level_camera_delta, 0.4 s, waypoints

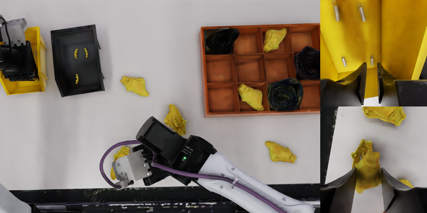R -4 796 22, -43 90 -9, -35 -8 93, 41. L -362 838 257, 13 95 27, 99 -15 6, 17. Camera 863, 0 98 19, 100 0 0

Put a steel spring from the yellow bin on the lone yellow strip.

R491494490496496503459 L502493506502503498501
